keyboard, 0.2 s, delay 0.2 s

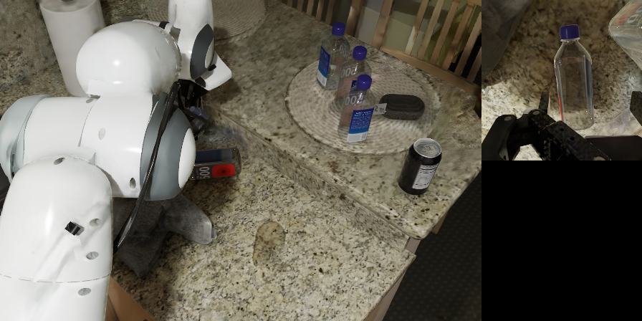R -108 825 849, -5 100 0, -2 0 100, 82. Camera 985, 0 74 67, 100 0 0

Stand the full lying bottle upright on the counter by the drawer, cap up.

> d5 f19 s3 i1 q2 l3
